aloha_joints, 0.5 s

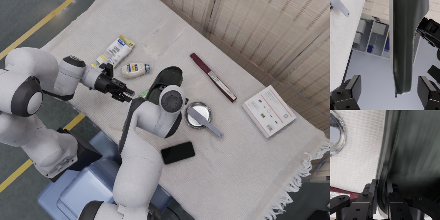R joints 22 -5 3 -139 10 156 138, 505 -5 253, 30 22 -93, -27 95 13, 9. L joints -6 2 27 -159 -85 89 12, 374 123 233, 28 -96 -3, 24 4 97, 61. Camera 206 -235 1460, 18 17 -97, 68 -74 0
[-0.112, 0.027, 0.471, -2.778, -1.491, 1.560, 0.206, 0.72, 0.385, -0.083, 0.056, -2.434, 0.169, 2.722, 2.407, 0.10]

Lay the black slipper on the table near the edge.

[-0.111, 0.067, 0.472, -2.742, -1.513, 1.520, 0.183, 0.72, 0.359, -0.123, 0.080, -2.476, 0.152, 2.712, 2.440, 0.01]
